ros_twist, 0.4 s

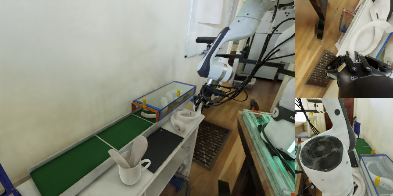R 302 -321 49, 21 17 -96, 94 22 25, 29. Camera 318 571 514, 33 -85 -42, -93 -36 0

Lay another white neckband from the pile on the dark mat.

twist: {linear: {x: 0.004, y: -0.008, z: 0.027}, angular: {x: 0.01, y: 0.00, z: 0.01}}
gripper: {position: 0.000}
